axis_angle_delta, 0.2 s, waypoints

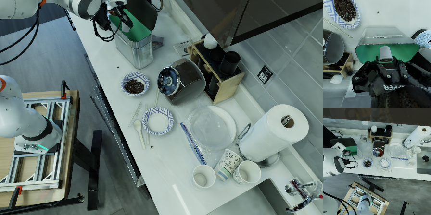R 433 449 244, 31 26 -92, -57 82 4, 50. Camera 544 -410 988, 3 46 -89, 100 -6 0

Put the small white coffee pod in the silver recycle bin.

position: 0.9 1.8 -3.8; rotation: -0.38 0.92 -0.01 6.0; gripper: 1.0
